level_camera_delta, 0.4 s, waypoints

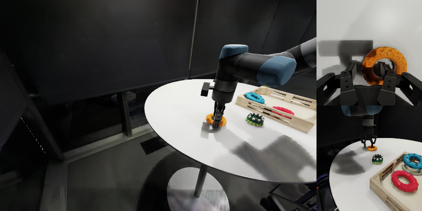R 248 339 449, 1 100 1, 39 -1 92, 47. Camera 364, -1 50 87, 100 2 0

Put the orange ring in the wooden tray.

R501502499500500500501
